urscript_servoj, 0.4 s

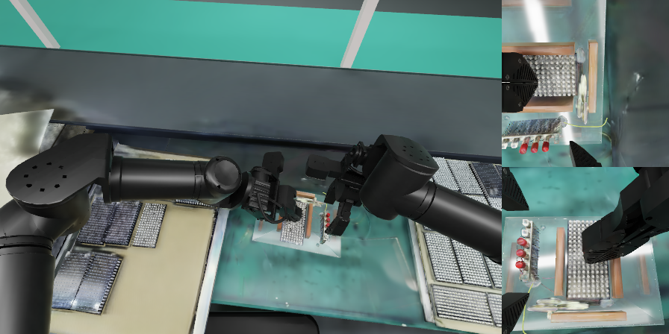R joints -70 -56 76 -117 -12 73 82, 385 -219 64, -24 15 -96, 95 -18 -26, 97. L joints 84 161 66 -95 164 16 40, 398 -128 43, 1 -41 -91, -19 -90 40, 0. Camera 163 -4 740, 50 1 -87, 1 -100 0
servoj([-1.2298, -0.9848, 1.3313, -2.0374, -0.2154, 1.2725, 1.4395]) # right
rq_move(25) # right
servoj([1.4658, 2.8185, 1.1492, -1.6662, 2.8709, 0.2858, 0.6906]) # left
rq_move(255) # left

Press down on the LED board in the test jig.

rq_move(26) # right
servoj([1.5156, 2.8044, 1.1825, -1.6545, 2.8415, 0.2952, 0.7007]) # left
